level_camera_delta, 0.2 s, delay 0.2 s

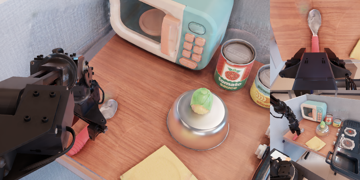R -89 572 340, 0 100 0, 82 0 -57, 44. Camera 613, 0 81 59, 100 0 0

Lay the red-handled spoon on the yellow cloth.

R500524499499500500496
